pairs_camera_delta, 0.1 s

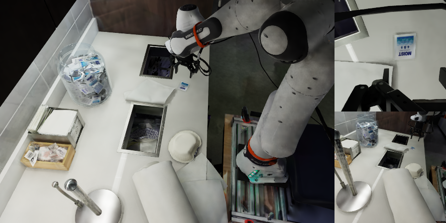R 82 -186 1142, 0 61 79, 91 33 -26, 74. Camera 917, 0 -59 -81

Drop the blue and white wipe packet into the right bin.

position x=+4 y=-13 z=+3 rotation rx=+1.4 ry=+0.5 rz=+0.1 grip=+1
